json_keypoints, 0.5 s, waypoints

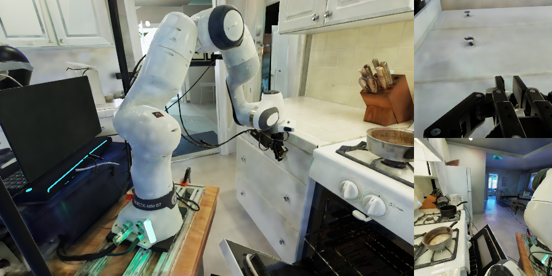R 389 498 -136, 16 19 -97, -52 85 8, 14. Camera 294 -442 350, -25 89 -38, 97 25 -6
{"arm": {"points": [369.8, 474.9, -20.1, 398.0, 483.4, -137.7, 380.4, 512.0, -135.0]}}

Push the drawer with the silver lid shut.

{"arm": {"points": [380.0, 480.0, -22.2, 410.1, 492.1, -138.9, 392.0, 520.2, -135.9]}}
